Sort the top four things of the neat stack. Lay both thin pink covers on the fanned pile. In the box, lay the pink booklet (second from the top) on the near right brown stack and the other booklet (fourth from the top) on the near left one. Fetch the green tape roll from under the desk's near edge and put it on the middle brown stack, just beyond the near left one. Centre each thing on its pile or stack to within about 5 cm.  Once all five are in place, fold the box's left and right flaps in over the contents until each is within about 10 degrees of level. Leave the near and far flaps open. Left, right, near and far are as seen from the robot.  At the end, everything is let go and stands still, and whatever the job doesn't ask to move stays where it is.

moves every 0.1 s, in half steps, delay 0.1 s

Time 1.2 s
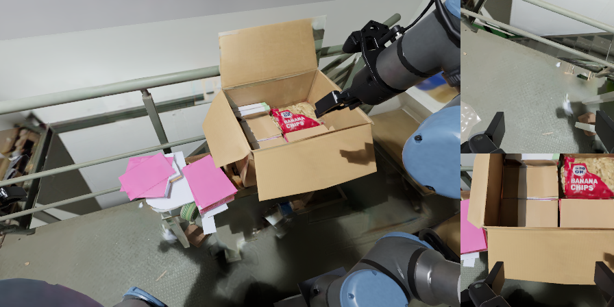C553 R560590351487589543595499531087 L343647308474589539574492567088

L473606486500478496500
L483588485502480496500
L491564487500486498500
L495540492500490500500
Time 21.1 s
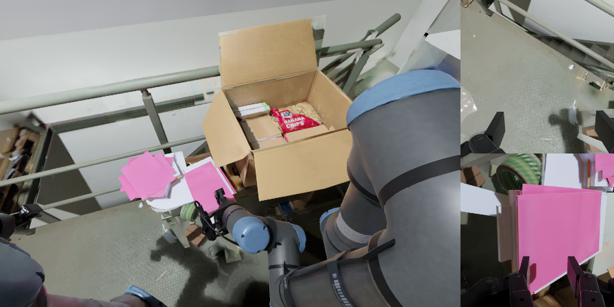C553 R491684333470575559466434567040 L339666305470589535563491577088

R508502495
R500498500
hold
hold
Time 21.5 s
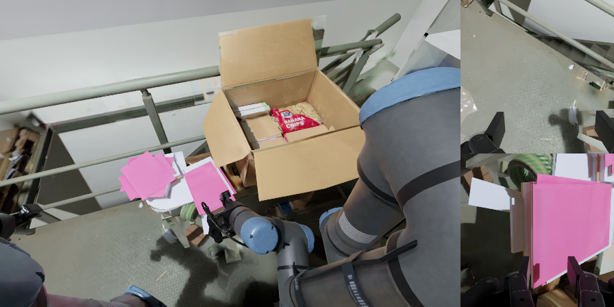C553 R492684332470576558465435567040 L339666305470589535563491577088

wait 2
R506506504504506498500
R513514511508510497500
R517518513512514495500
R519518515510512495500
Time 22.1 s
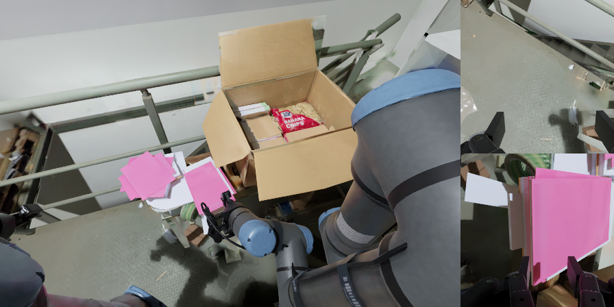C553 R494686334474574563467433566040 L339666305470589535563491577088

R517518513510512495500
R519520515510512495500
R519520513510514495500
R519520515511514493500
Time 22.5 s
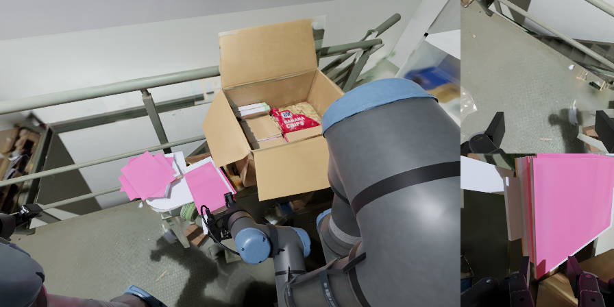C553 R497689336482570569471429564040 L339666305470589535563491577088

R517518513510512495500
R517518515512512495500
R511518519514508497495
R502518524518504499495
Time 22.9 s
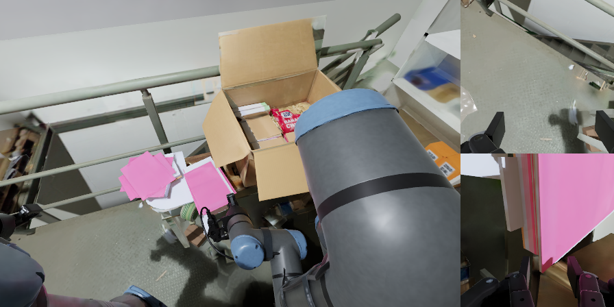C553 R500692339490565575473425561040 L339666305470589535563491577088

R496516526522500502490
R496516526522500504494
R499510516514500501495
R499506508
